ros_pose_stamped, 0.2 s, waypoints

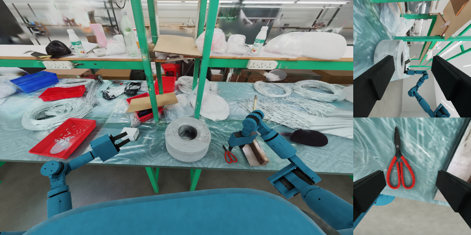R 461 -443 79, 3 0 -100, 10 -99 0, 72. L 508 234 215, 55 -83 -1, 0 -1 100, 52. Base. Head -6 43. Camera 59 -8 766, 73 -8 -68, -10 -99 0
right_pose: {position: {x: 0.4614, y: -0.4425, z: 0.0788}, orientation: {x: 0.999, y: 0.052, z: 0.017, w: 0.001}}
right_gripper: {position: 0.0720}
left_pose: {position: {x: 0.5082, y: 0.2336, z: 0.2150}, orientation: {x: 0.680, y: 0.202, z: 0.207, w: 0.674}}
left_gripper: {position: 0.0519}
base: {forward: 0.0000, left: 0.0000, turn_left: 0.000}
head: {pan: -0.096, tilt: 0.748}

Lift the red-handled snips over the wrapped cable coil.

right_pose: {position: {x: 0.4274, y: -0.4481, z: 0.0458}, orientation: {x: 0.998, y: 0.070, z: 0.004, w: -0.001}}
left_pose: {position: {x: 0.5081, y: 0.2339, z: 0.2149}, orientation: {x: 0.681, y: 0.202, z: 0.208, w: 0.673}}
left_gripper: {position: 0.0510}
base: {forward: 0.0000, left: 0.0000, turn_left: -0.003}
